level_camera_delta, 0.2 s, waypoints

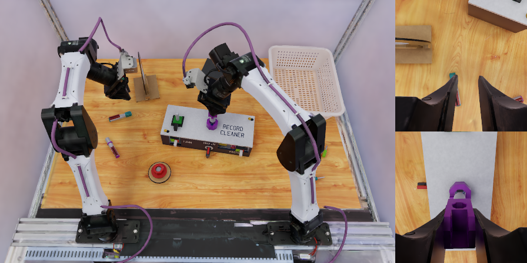R 48 783 537, -49 87 9, 17 0 99, 30. L -241 787 604, 69 72 13, 19 -1 -98, 27. Camera 974, 0 87 50, 100 0 0

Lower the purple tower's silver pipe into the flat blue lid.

R500505502501499501470 L500500500500500500501
